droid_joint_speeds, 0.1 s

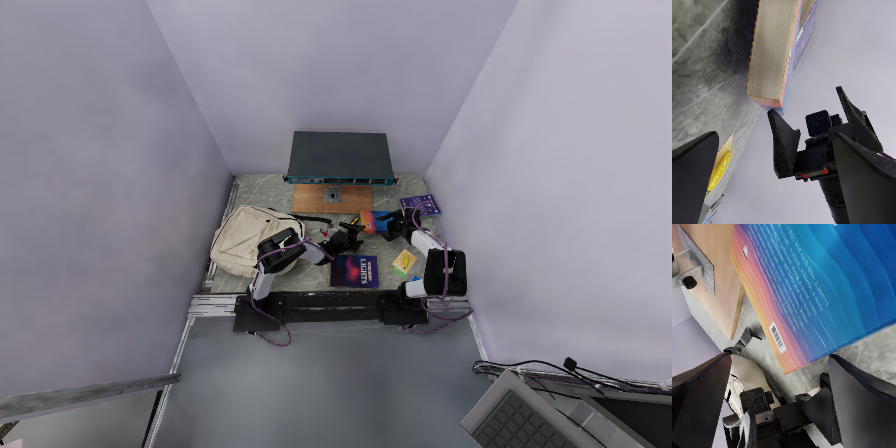R joints -4 80 37 -6 -21 70, 337 -233 95, 64 33 -70, -64 -28 -72, 71. L joints -58 118 52 43 -17 -112, 295 -139 83, 71 -60 -36, 44 -3 90, 84. Camera -180 12 975, 51 -3 -86, -2 -100 3

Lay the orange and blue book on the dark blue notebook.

[0.00, 0.01, -0.01, 0.02, 0.00, 0.00, 0.20, 0.08, 0.31, 0.34, -0.05, 0.09, 0.04, 0.04]
